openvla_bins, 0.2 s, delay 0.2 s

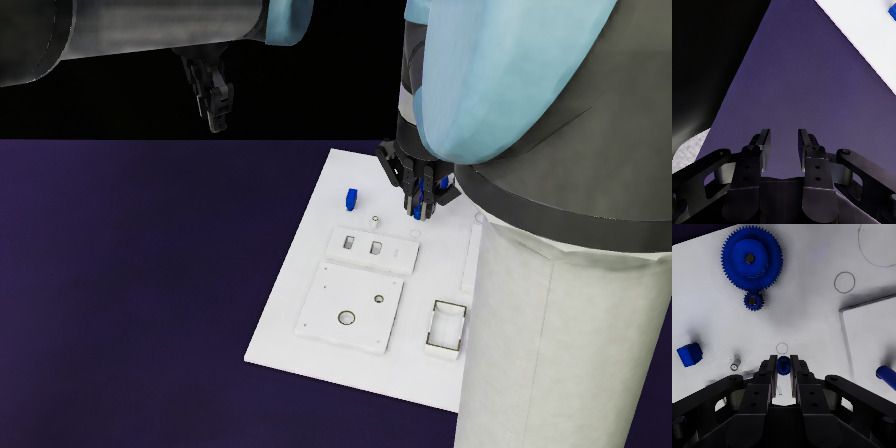R 109 -26 895, 0 67 74, 86 38 -35, 12. L -166 -150 927, 0 67 74, 49 64 -58, 26. Camera 713, 0 -67 -74

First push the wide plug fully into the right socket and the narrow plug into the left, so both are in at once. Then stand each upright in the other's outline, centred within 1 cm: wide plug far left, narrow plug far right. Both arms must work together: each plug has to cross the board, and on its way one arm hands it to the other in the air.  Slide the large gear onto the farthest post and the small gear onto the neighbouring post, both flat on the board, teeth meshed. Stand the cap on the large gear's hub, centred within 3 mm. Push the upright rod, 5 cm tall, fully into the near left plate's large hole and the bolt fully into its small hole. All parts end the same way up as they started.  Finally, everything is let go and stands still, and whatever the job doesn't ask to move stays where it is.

140 92 167 128 128 128 1 128 128 128 128 128 128 79
